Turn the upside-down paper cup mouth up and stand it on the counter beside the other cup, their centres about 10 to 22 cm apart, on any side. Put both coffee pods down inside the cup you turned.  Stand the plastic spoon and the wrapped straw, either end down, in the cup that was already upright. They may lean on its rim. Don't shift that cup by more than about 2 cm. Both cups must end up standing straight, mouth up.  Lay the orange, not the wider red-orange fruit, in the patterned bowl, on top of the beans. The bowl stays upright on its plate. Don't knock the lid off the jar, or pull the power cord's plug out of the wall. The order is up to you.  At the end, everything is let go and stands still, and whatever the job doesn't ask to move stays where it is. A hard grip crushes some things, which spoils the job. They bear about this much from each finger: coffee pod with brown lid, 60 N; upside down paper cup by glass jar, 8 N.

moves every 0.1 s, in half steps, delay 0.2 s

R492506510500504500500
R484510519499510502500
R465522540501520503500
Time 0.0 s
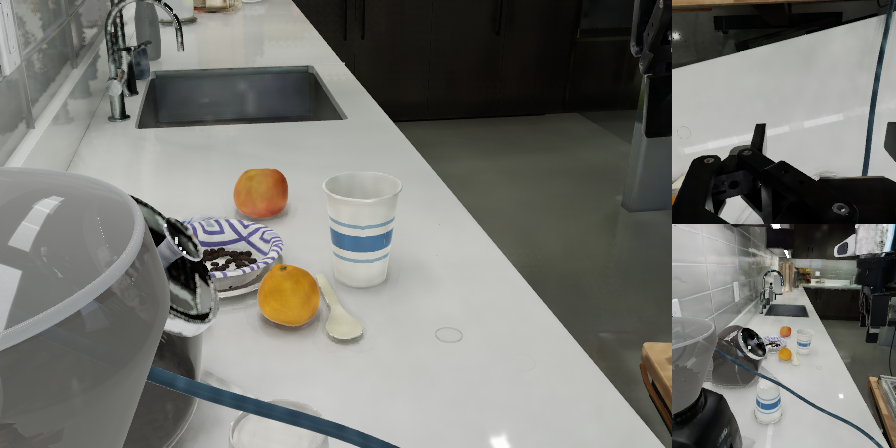C524 R546536343512599503492504400088e655457362

R449532558502528505500
R447534563503530503500
R443538568503532503500
R438538570505534504500
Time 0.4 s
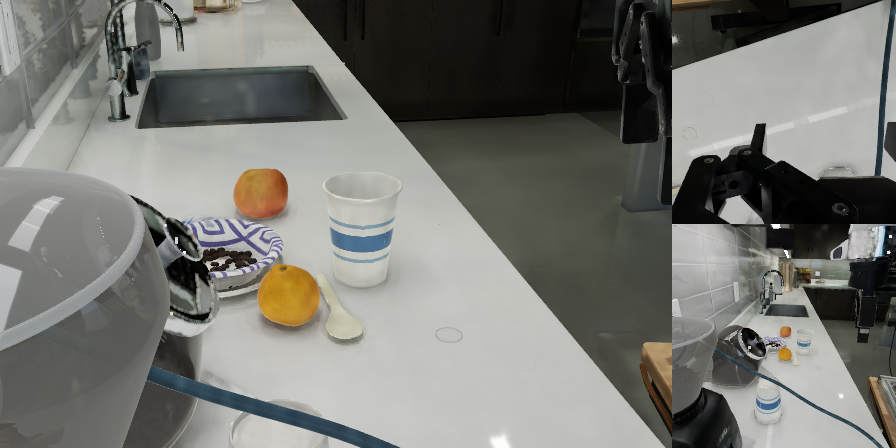C524 R542539348510599502483504402088e653455361

R437538574505534504500
R436540576505536504500
R433540577505536504500
R434540575505536504500
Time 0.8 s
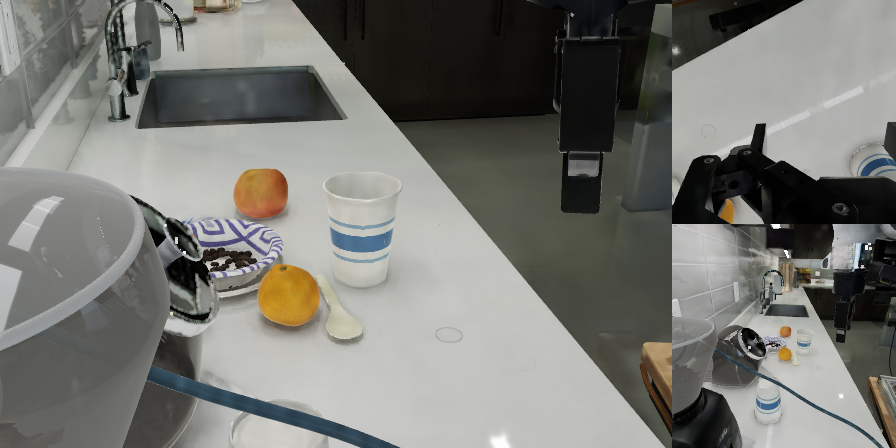C524 R534545358508600501467504406088e646452359

R433538577505536504500
R431536576505536504500
R430534575505536504500
R427536577505536504500
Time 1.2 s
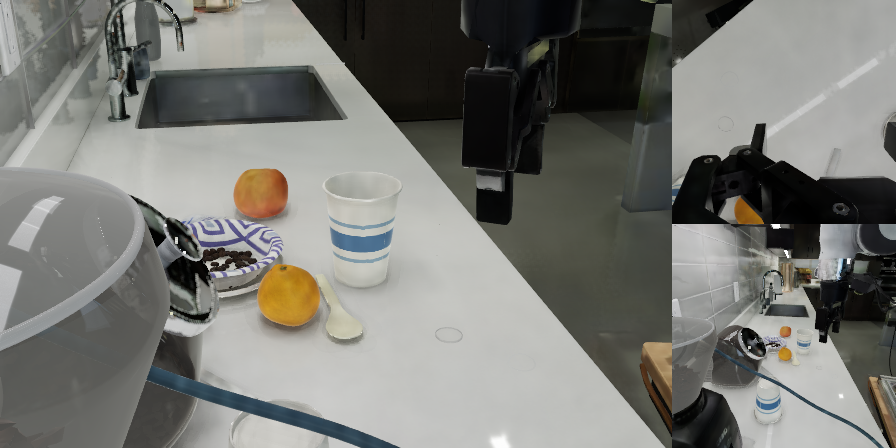C524 R525551368506600501451504413088e636449358

R427536577505536504500
R427536577505536504500
R426538578505536504500
R426538578505536504500
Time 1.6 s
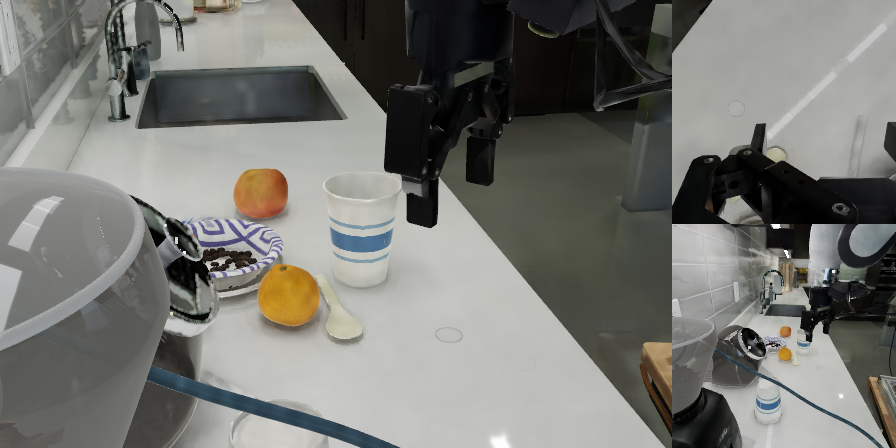C524 R516557379503600501435503424088e624446360

R428538579505536504500
R428538579505536504500
R426540578505536504500
R426540578505536504500
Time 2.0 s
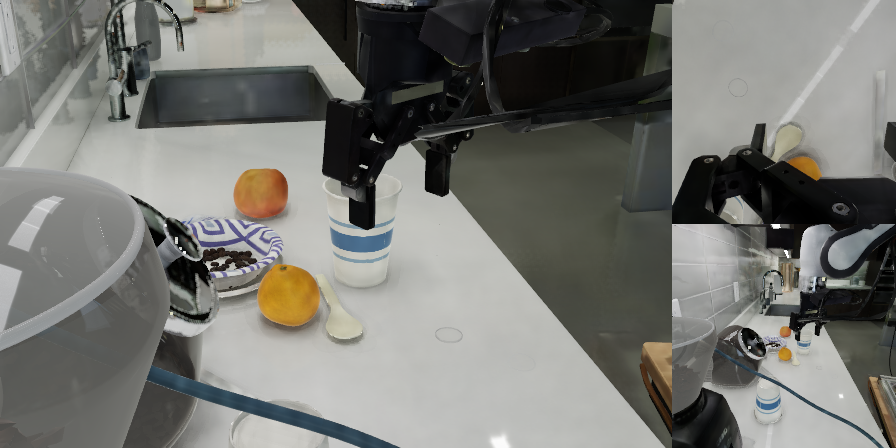C524 R507563389500600502423502436088e612446363

R426540578504536506500
R426540578504536506500
R430538575504534506500
R444528560503526503500
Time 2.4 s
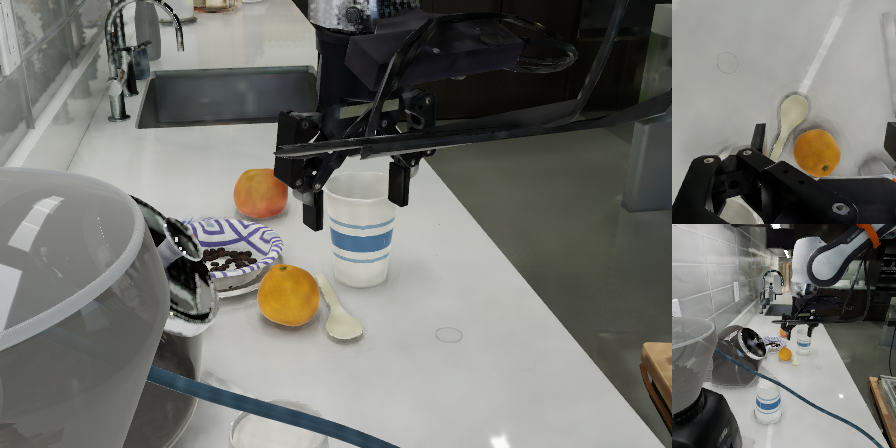C524 R499568398498600503414500449088e602447367

R452524552504522501500
R456520545504518501500
R459516544505518504500
R463514539505516504500
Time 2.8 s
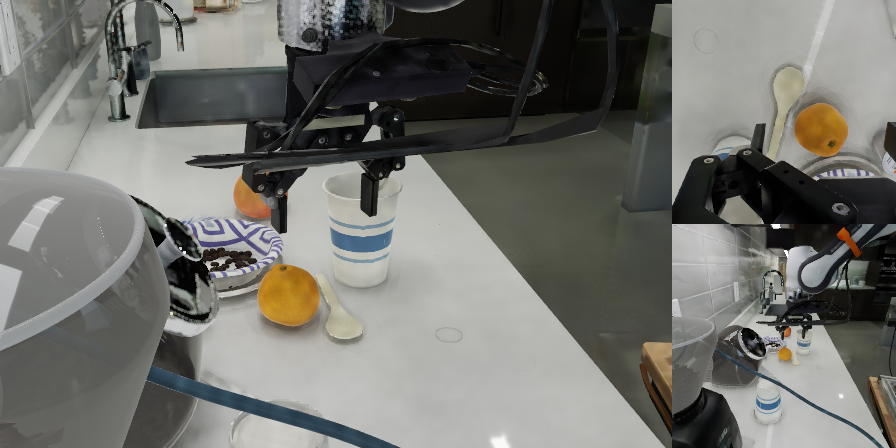C524 R493572405497600504409499459088e594448371

R468514537503514503500
R472510532504512501500
R475508531504510501500
R476508529504510501500
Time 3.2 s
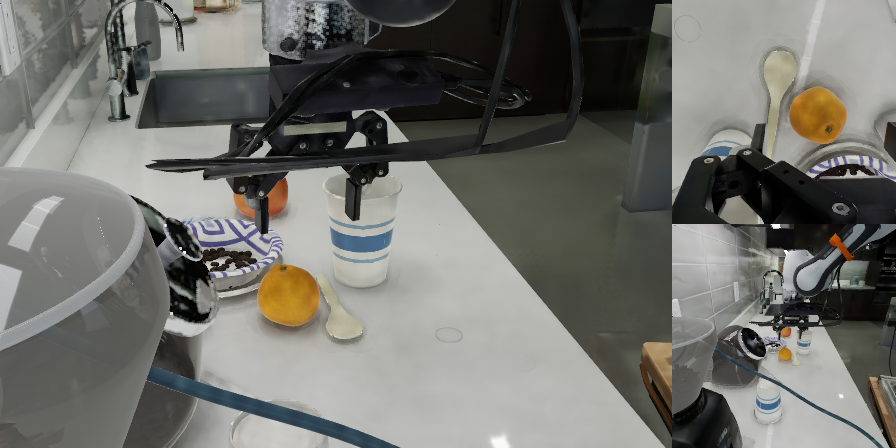C524 R489575409496600505406498466088e590450373

R478508528504510501500
R478508528504508501500
R482504523504506501500
R486502520504504501500
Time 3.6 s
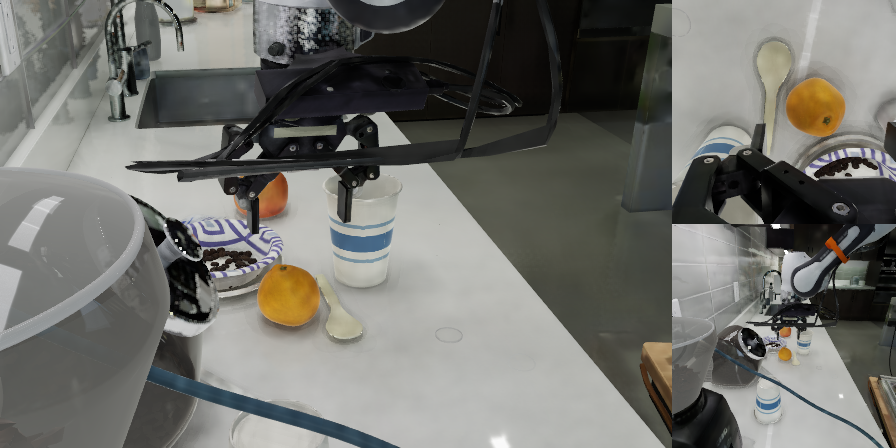C524 R487576411496600505405498469088e588451374

R489500517
R492500516
R492498514
R492498514
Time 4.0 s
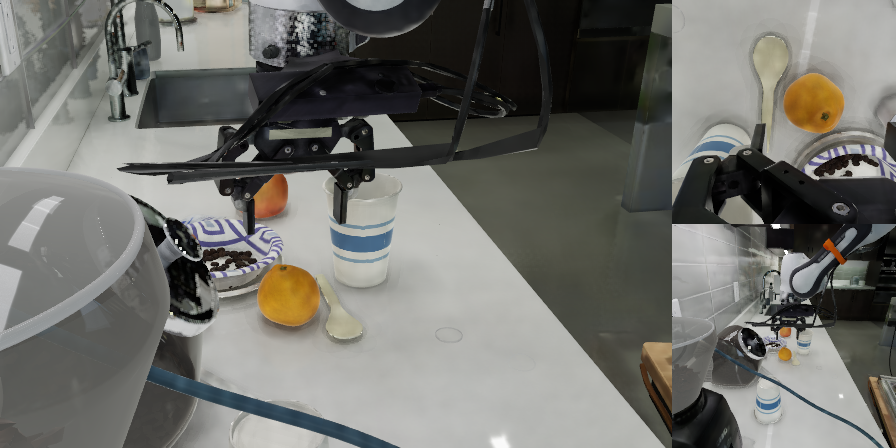C524 R487576411496600506405498469088e587451375

R493500512
R494500509
R497502503
hold
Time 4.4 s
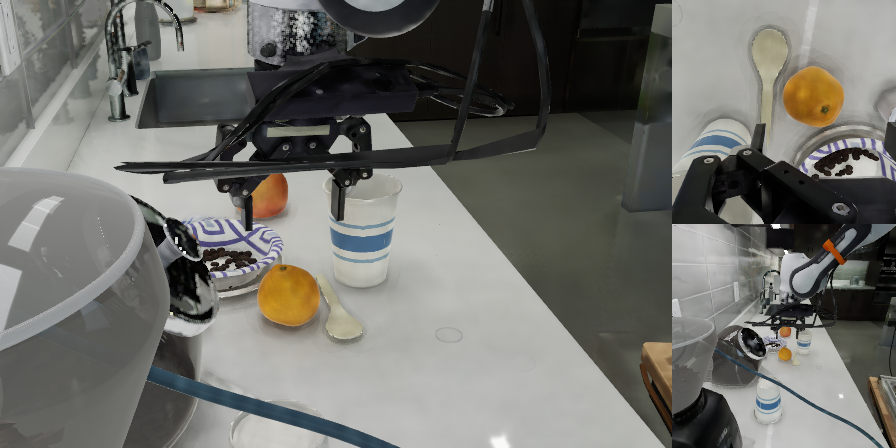C524 R486576413495600507405498470088e586451375

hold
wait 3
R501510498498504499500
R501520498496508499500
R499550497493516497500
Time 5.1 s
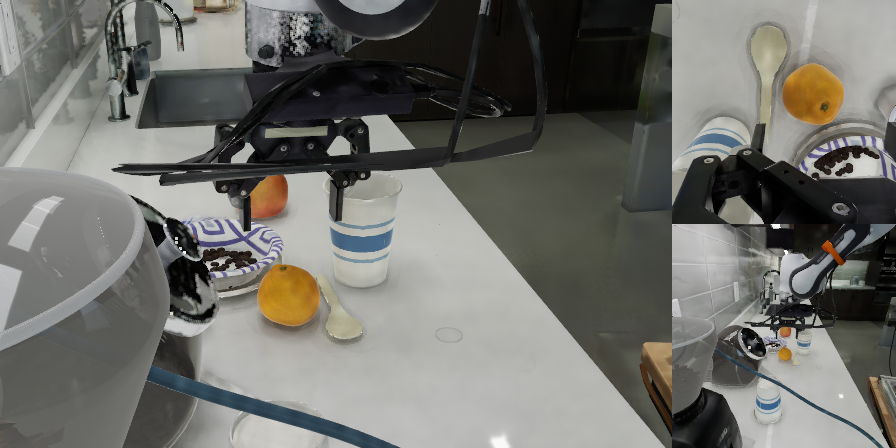C524 R486576413496600507404498471088e585452376

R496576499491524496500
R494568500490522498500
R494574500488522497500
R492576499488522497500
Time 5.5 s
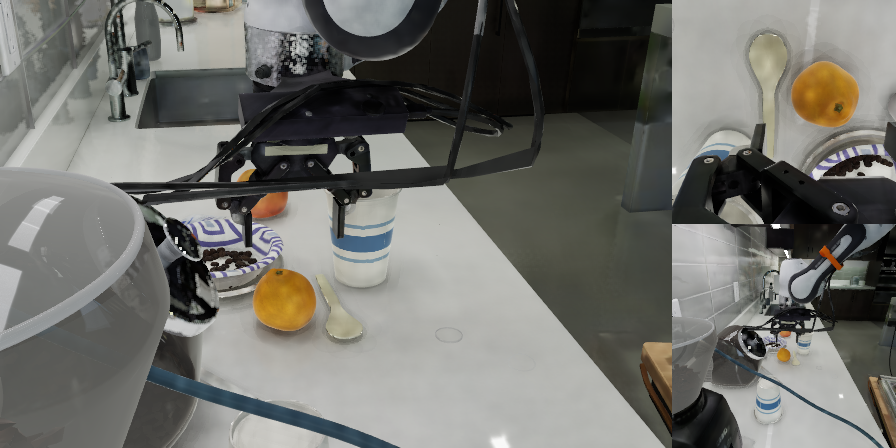C524 R486584413498600505402499479088e582454377

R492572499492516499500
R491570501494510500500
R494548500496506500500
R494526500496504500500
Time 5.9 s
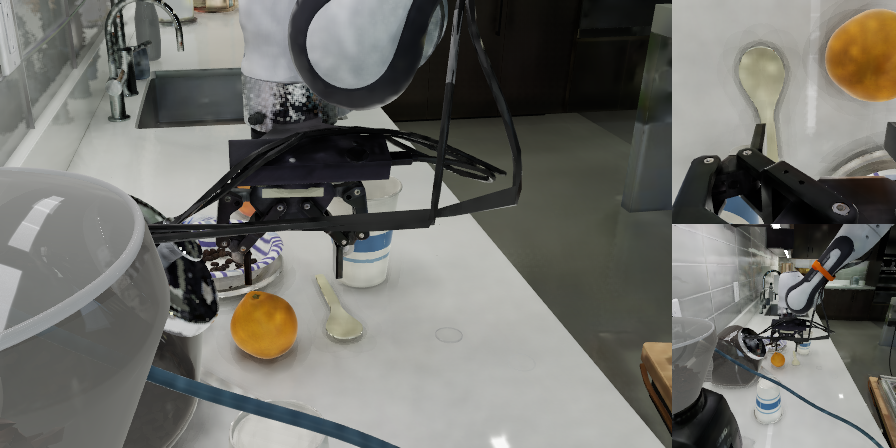C524 R486595413499600502401500486088e575457380

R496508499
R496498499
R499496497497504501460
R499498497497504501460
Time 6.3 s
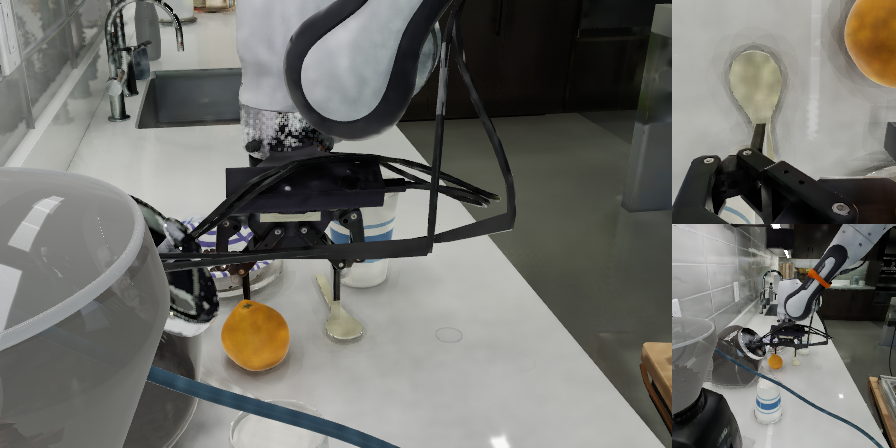C524 R485598413500600502401500487088e572459382

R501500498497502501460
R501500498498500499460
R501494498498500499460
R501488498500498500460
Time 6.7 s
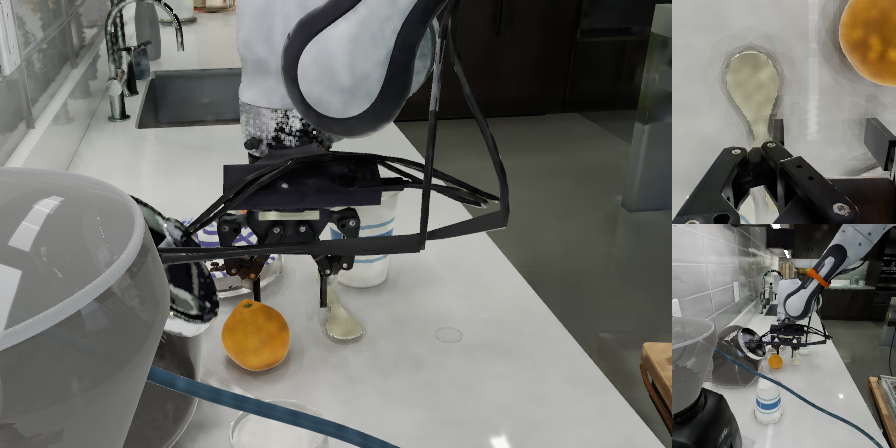C524 R485598413499600500401499489054e572459382

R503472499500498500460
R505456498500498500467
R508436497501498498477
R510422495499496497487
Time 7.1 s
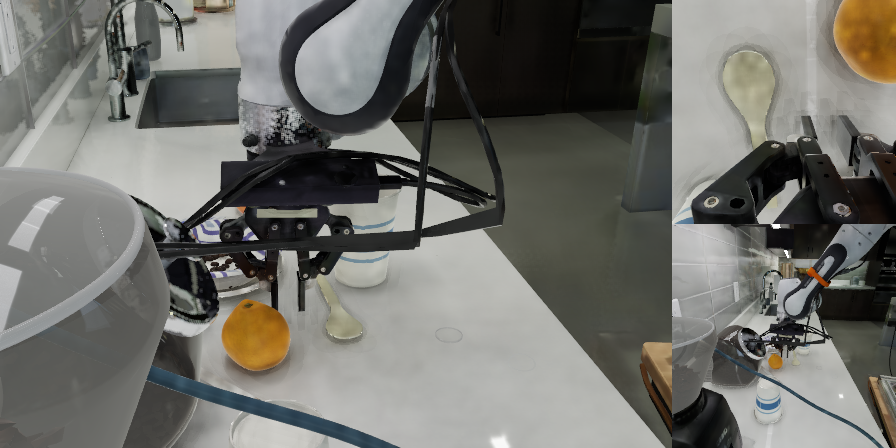C524 R484596414497600501401498490008e574458381

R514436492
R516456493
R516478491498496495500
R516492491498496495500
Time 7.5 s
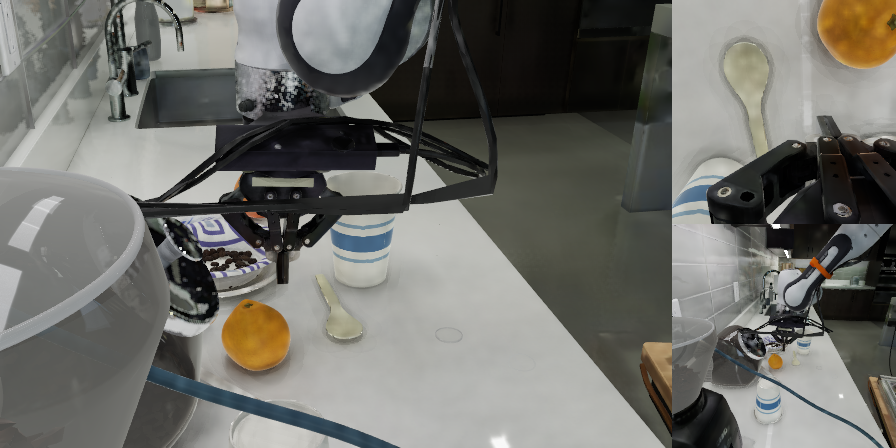C524 R483588414497600501401497490000e576457380

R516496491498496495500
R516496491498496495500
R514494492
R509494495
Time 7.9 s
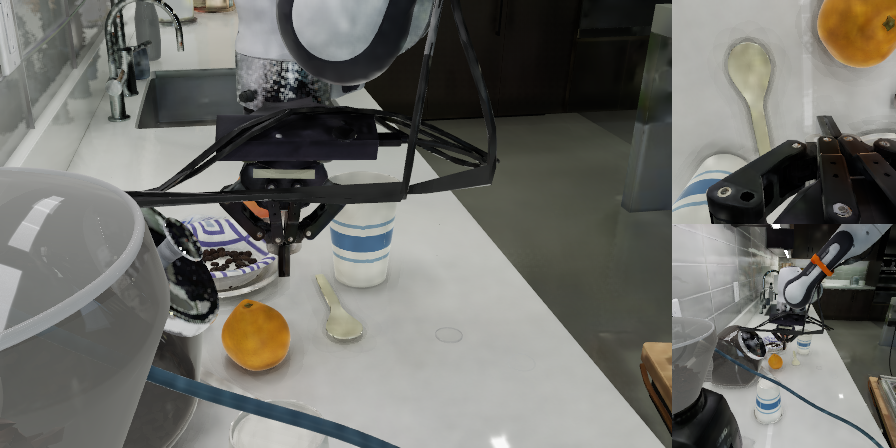C524 R484588414498600500401498490000e578456379

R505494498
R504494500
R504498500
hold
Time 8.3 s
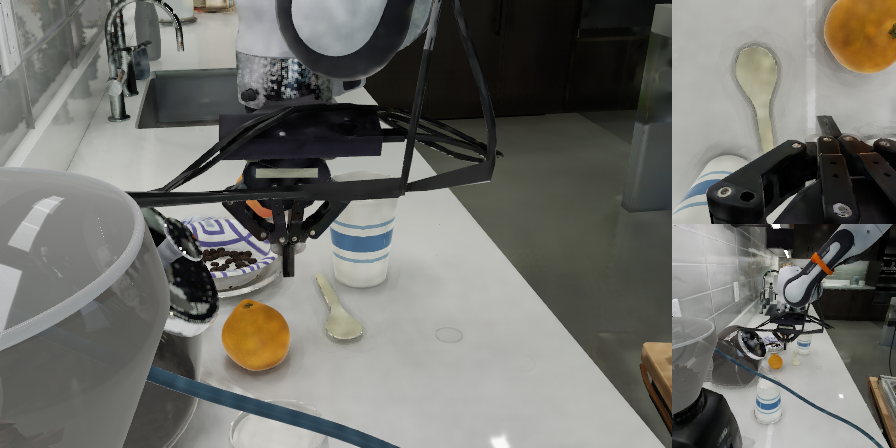C524 R485587413499600500401499488000e578456379

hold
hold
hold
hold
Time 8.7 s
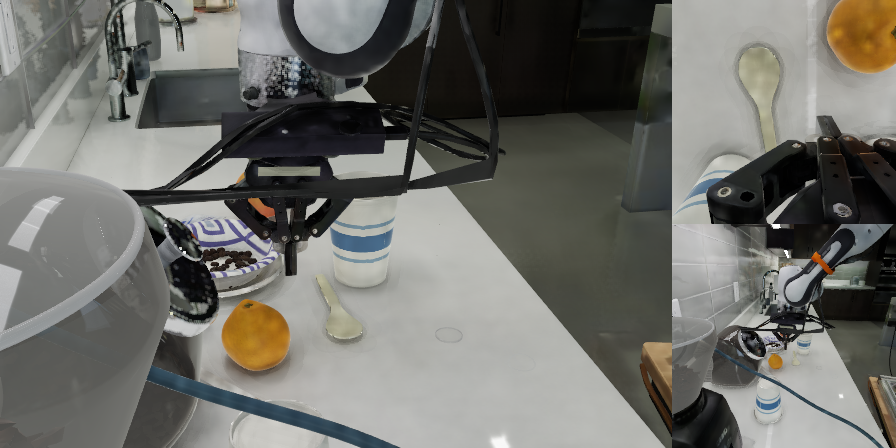C524 R485587413499600500401499489000e579455379

hold
R497484501
R497468501
R489452479493502508540
R483440455486504514540
R484450442483504515540
R491466441484504513540
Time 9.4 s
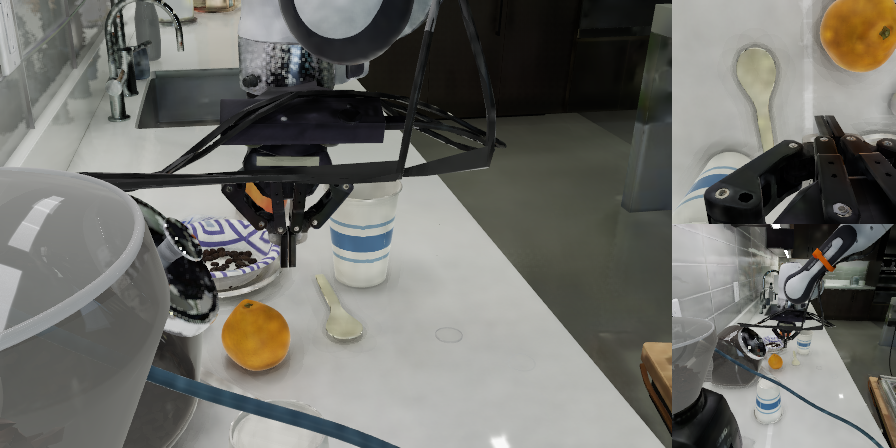C524 R483581410494600496401494490018e582454377

R496482449487502510540
R498492461490502509540
R496498471493502508540
R494500478494502509536
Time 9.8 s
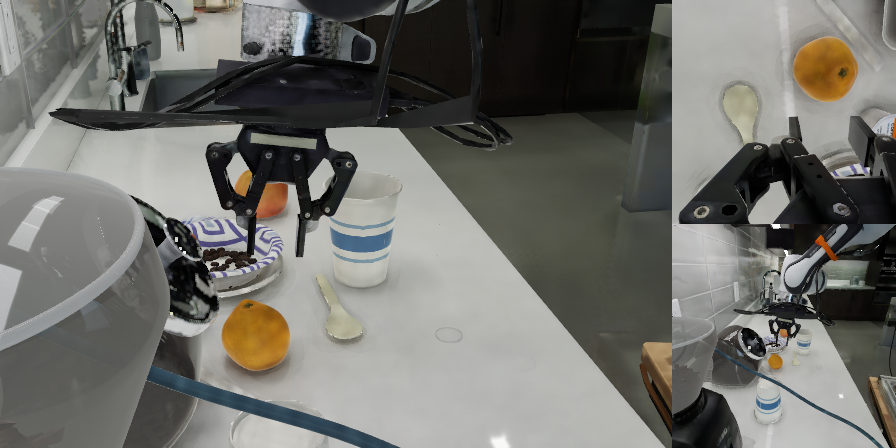C524 R482577402489599488401489492057e585452375

R489500483494502509527
R489498485496502509517
R489498485497502507508
R490498487499502508500
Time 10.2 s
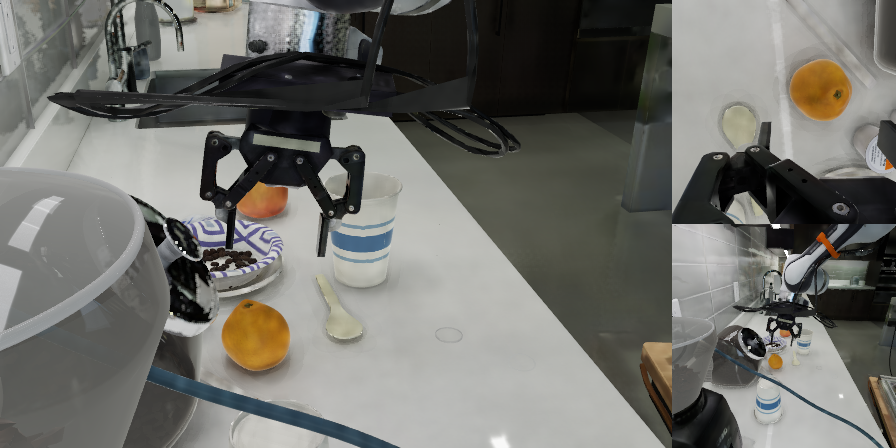C524 R482577399487598485401486494088e586451374

R490500492500502506500
R492502499
R492502503
R492502503
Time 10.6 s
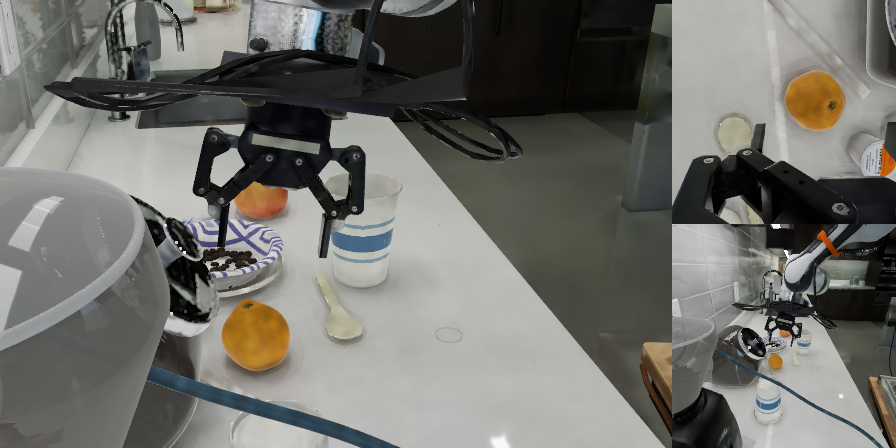C524 R482576397486598483401485494088e587451374

R492502503
R494502504
R497502503
R499502504
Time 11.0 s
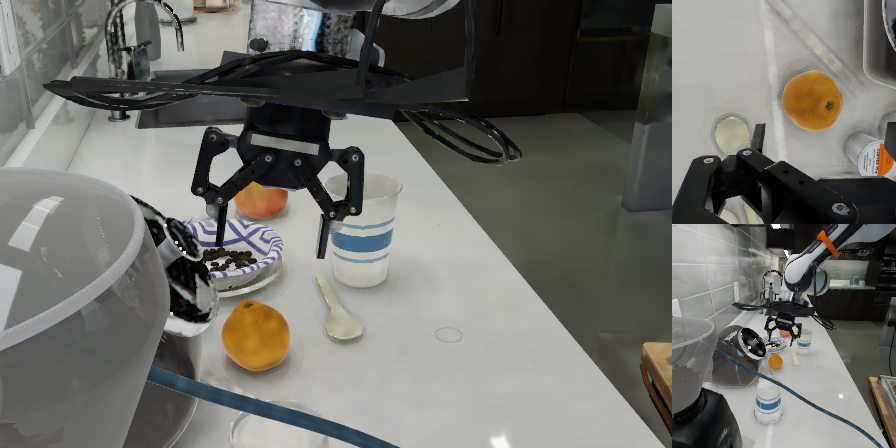C524 R481576397484597484402483494088e587451374

R500502504
hold
hold
hold
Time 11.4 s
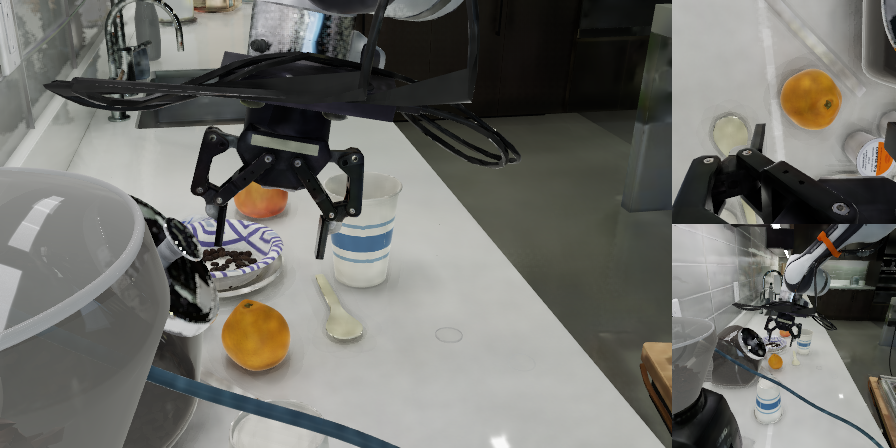C524 R481577397484597484402483495088e587451374

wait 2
R496512499498504499500
R495524496497510497500
R490552492491520494500
R483578489487532490500
R483574489487530490500
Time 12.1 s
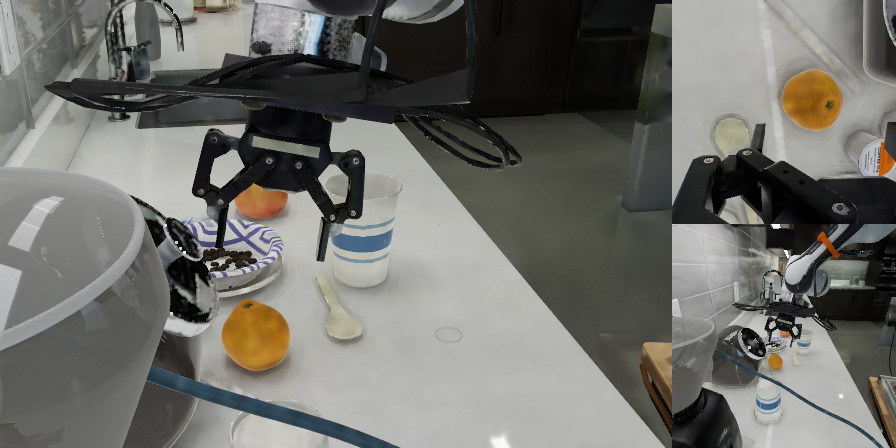C524 R481579397484597483401484499088e584452375

R478582489487530489500
R471584486487530490500
R468578488490524492500
R467576485493516495500
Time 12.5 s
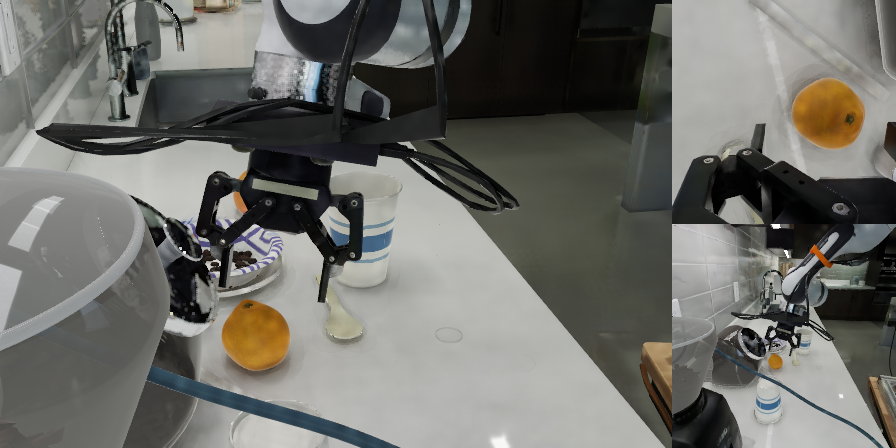C524 R481589395486597479401488512088e579455377

R471552491497510497500
R475532492499508497500
R478514496499506497500
R480504496500506500500
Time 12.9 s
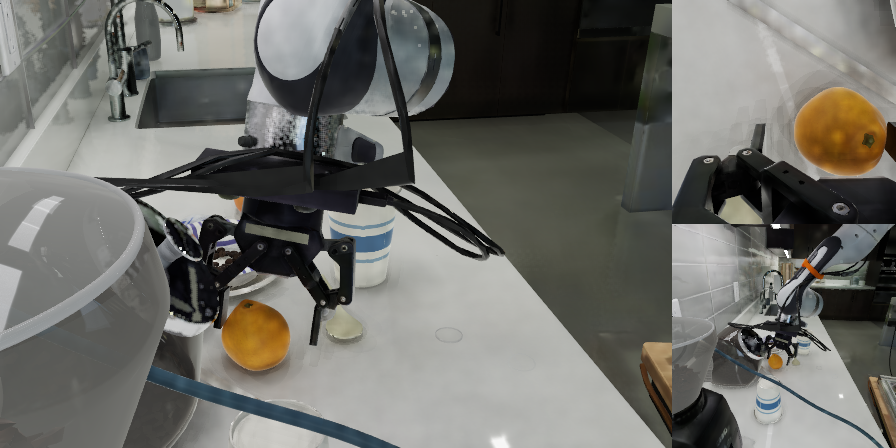C524 R480599394486596477402490517088e573459380

R483502495500506500460
R484504496501506498460
R487506495499504497460
R492506499501502498460
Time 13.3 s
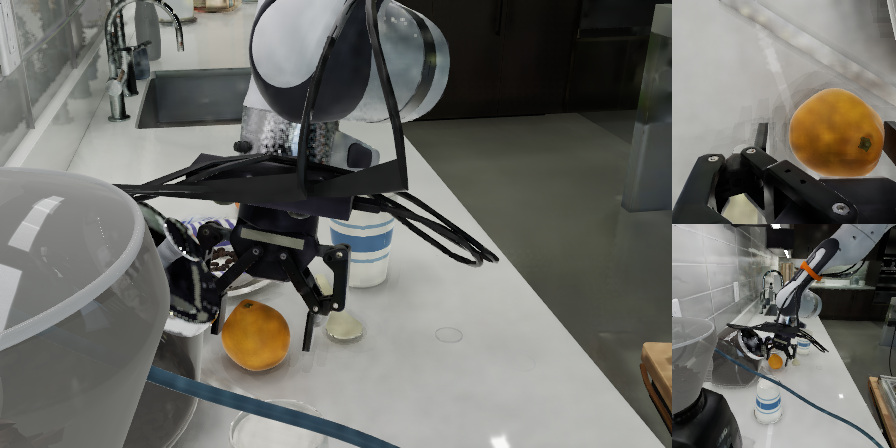C524 R478598394485596477402490518074e572459380

R500504500499500497460
R502498501499500497460
R502482501499500497460
R502464501501500498460
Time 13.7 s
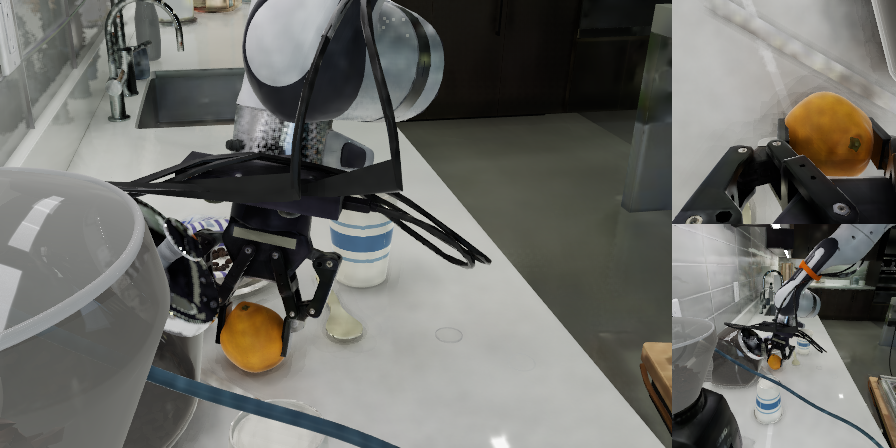C524 R477598393485596478403489520058e572459380

R502442501
R506424500
R513432501
R519446501
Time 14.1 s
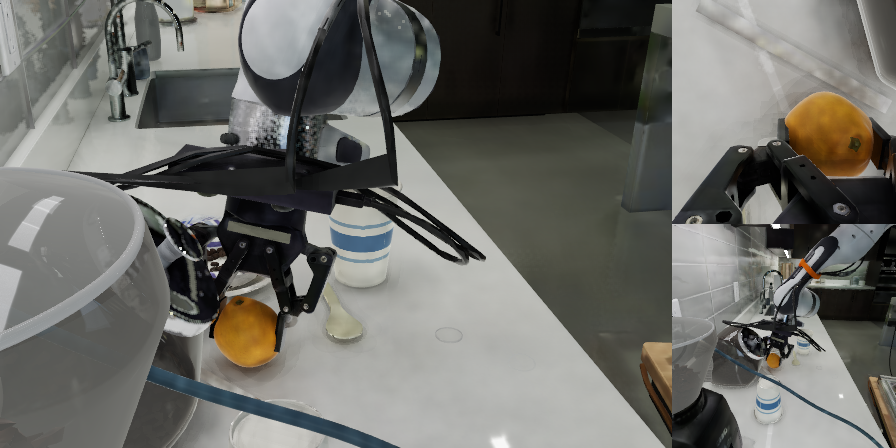C524 R475595393484596478403489521058e573459379

R523466502500496496490
R523480501500496494490
R523486501500496494490
R523486502500496494490
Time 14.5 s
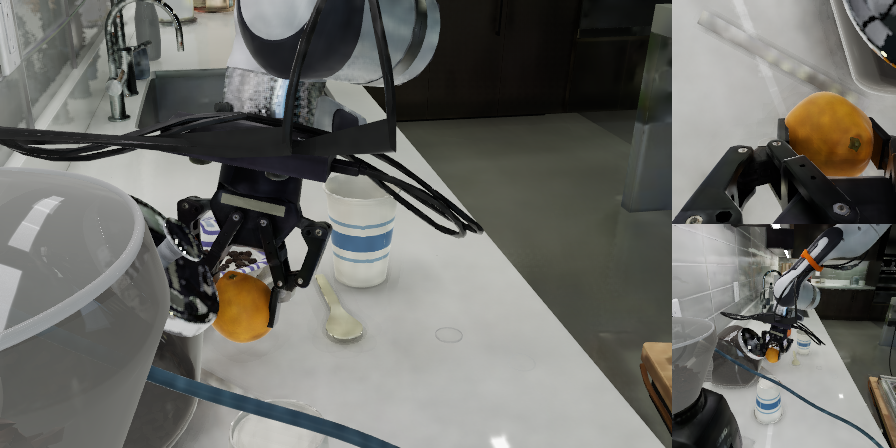C524 R474590393483596477403488521058e575457378

R518484503
R513486501
R507490498
R505496498
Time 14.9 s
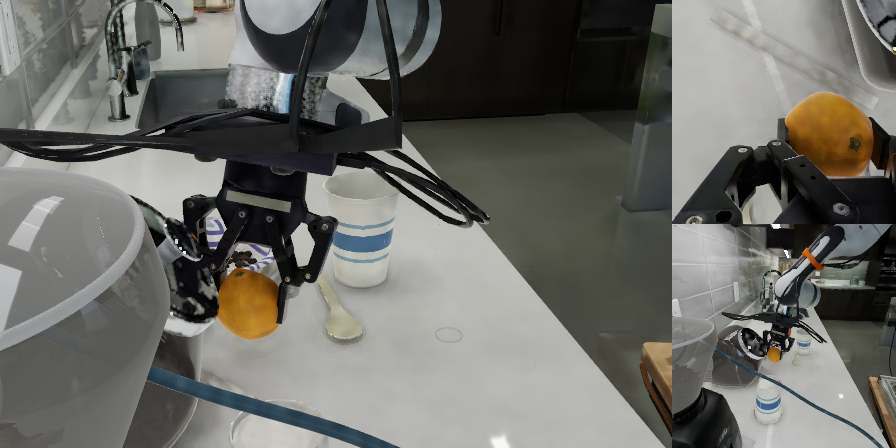C524 R477588394486596477402491519058e576456378

R505502498
R503504499
R500504500
hold
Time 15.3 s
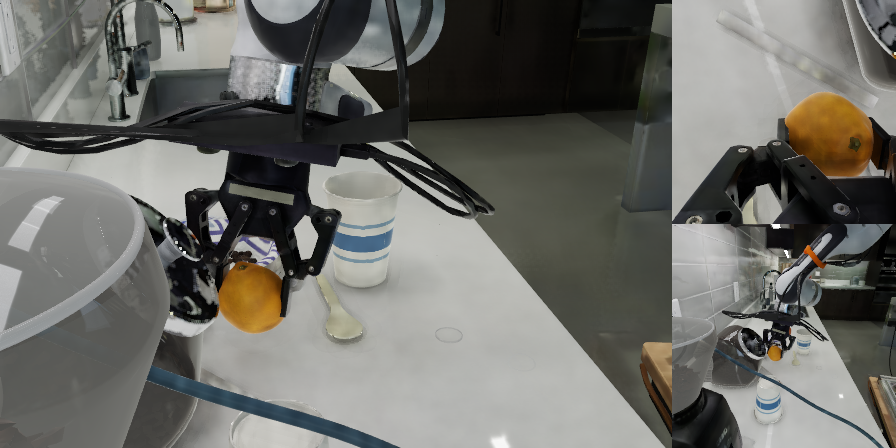C524 R477587393487596477402491519058e577456377

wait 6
R492498516504496501490
R488496532506492500490
R479492558512484498490
R469488578514478497490
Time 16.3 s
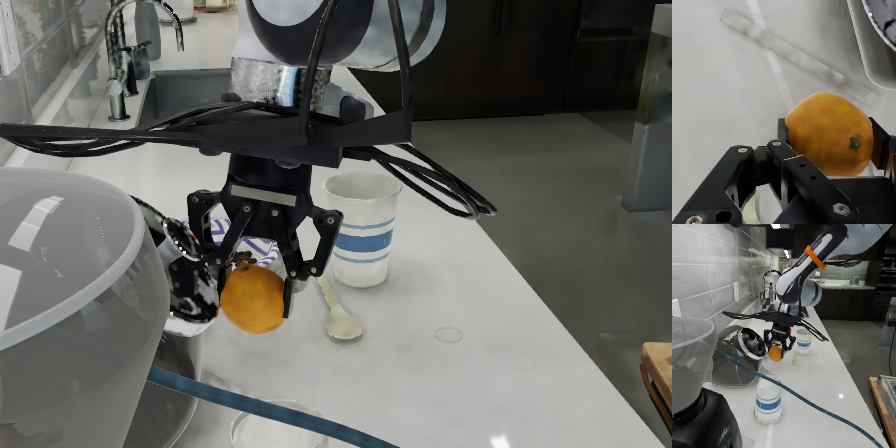C524 R477587396487597479402491517058e577456378

R465490589515472495490
R462492592514470492490
R459496593514468492490
R456498595514466491490
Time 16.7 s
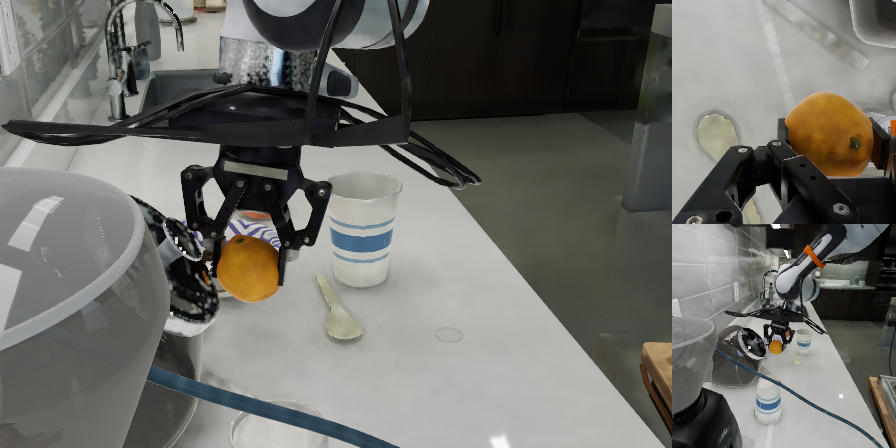C524 R475584407490599487401491507058e575457379

R463502573509472493490
R464502574509472493490
R465502579512470492490
R462498590514466491490
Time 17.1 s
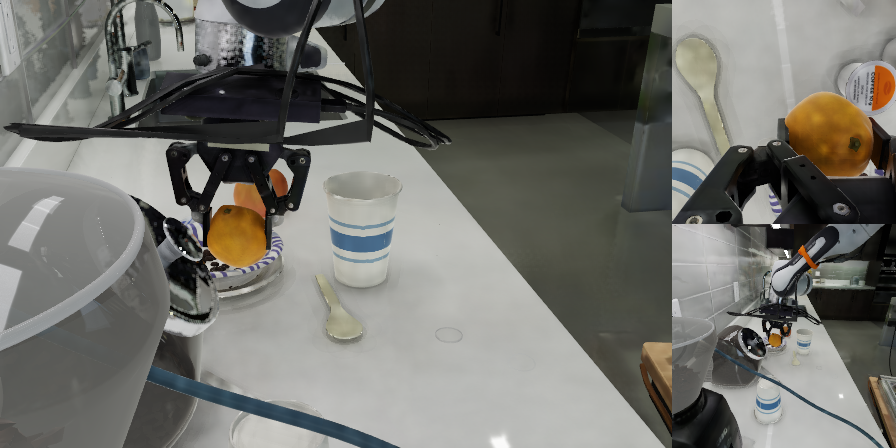C524 R470582420495600495400494493058e571460382

R467500573509472493490
R465520572504472495490
R463540572501470496490
R466550570499470497490
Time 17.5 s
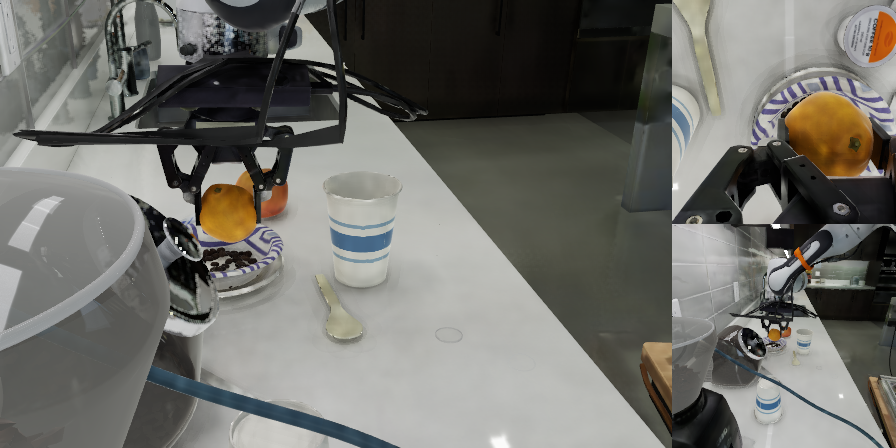C524 R467581431497600501402497482058e567464385

R474562554499476497490
R480568535497484497490
R483572517498488499490
R481572510497490501490
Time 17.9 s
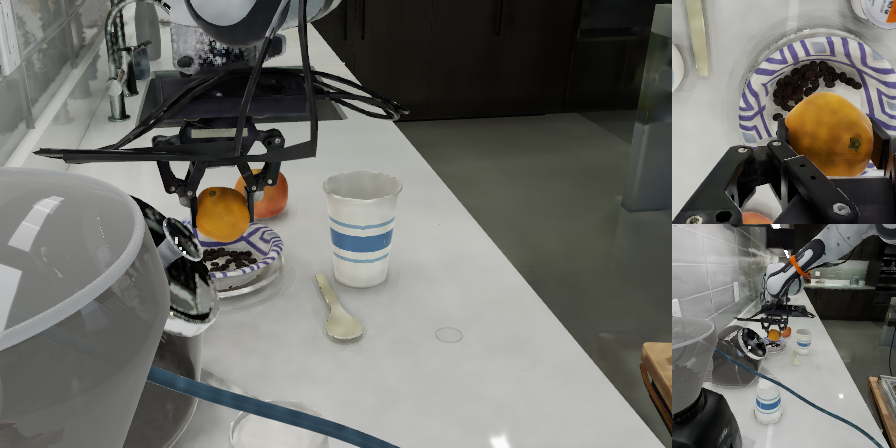C524 R465588438499600502403499474058e562469388

R482554508499492502490
R482534508499492504490
R482520508499492504520
R484512507499492504520
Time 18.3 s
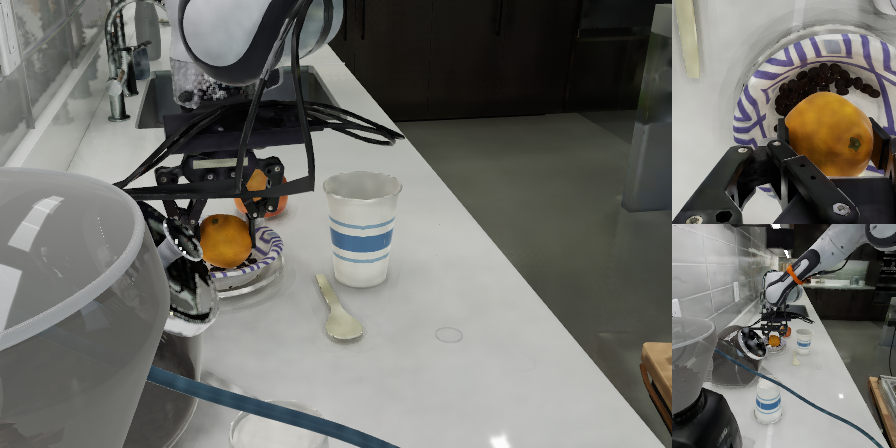C524 R465595438499600502404500473058e560472390

R484510507499492504520
R487512506499492504512
R488504504497492503500
R490496505497494503500
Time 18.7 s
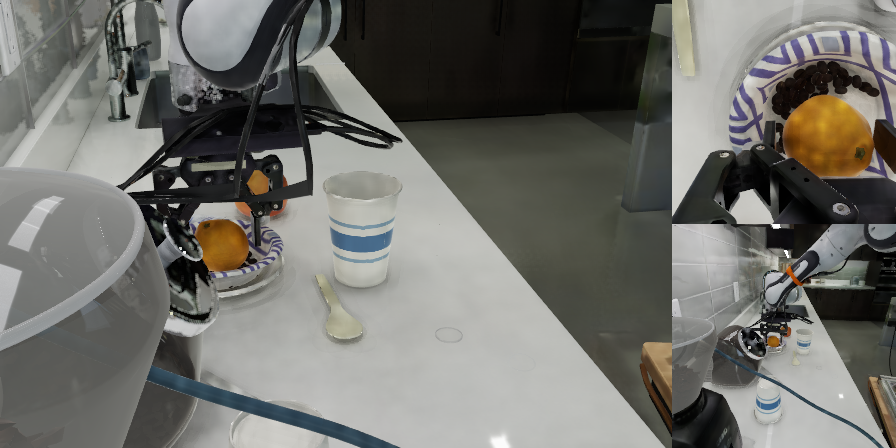C524 R464594438499600502404499473078e559473390

R490470503497494501500
R495446502
R501418498
R509396495
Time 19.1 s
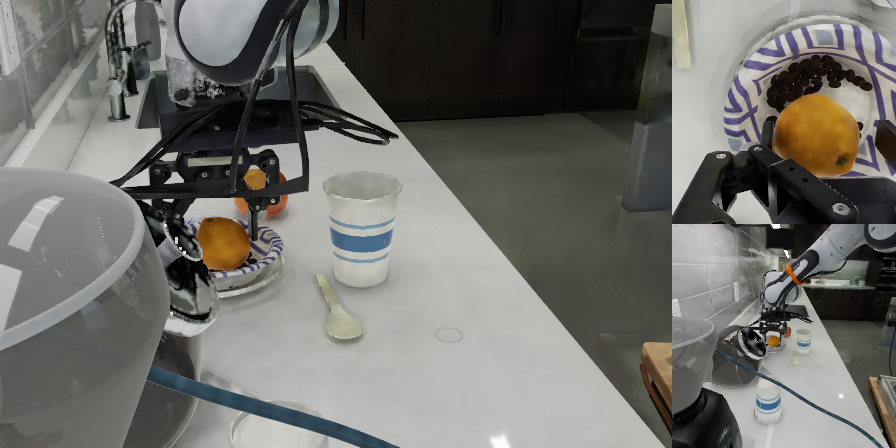C524 R462592439497600503404498472078e560472390

R511418494
R514448492
R514482492496496499500
R514502492495496496500
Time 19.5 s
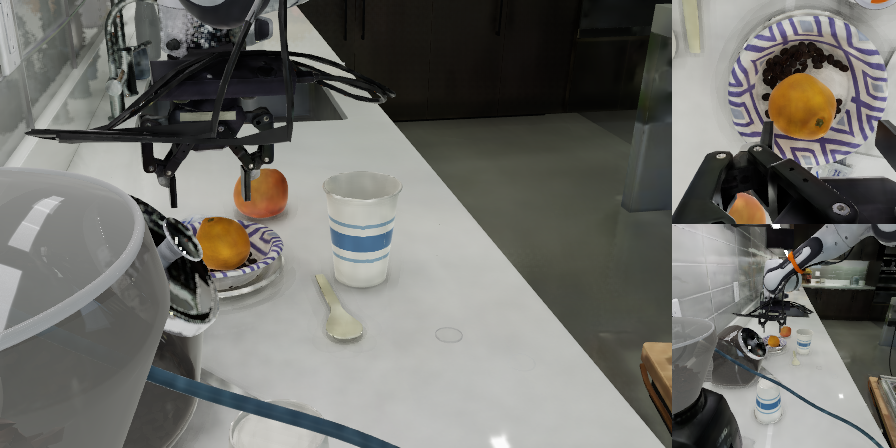C524 R461578439497600503404497472078e563469388

R514510492495496496500
R514510492495496496500
R509508495
R506504496
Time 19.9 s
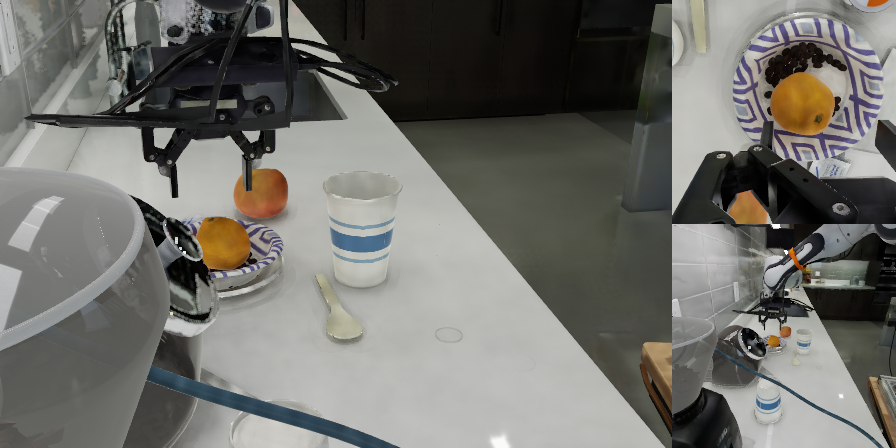C524 R462578439498600502404498471078e564468388

hold
hold
R497500497
R497500497
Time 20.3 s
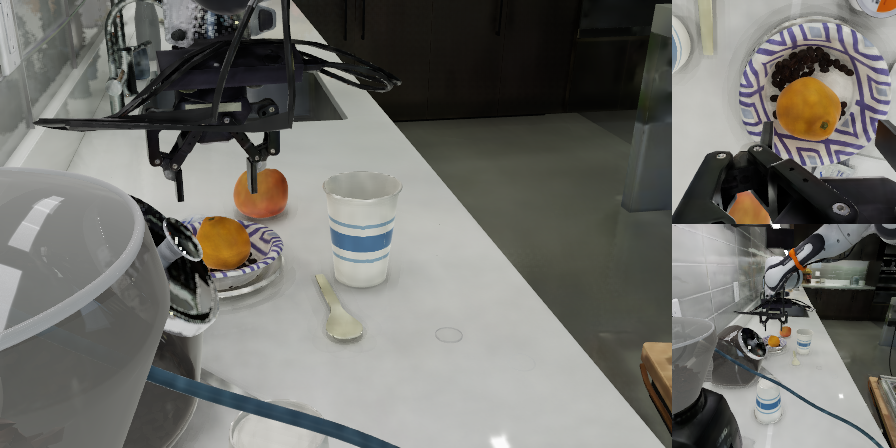C524 R463579439499600501405499470078e564468388

hold
hold
hold
hold
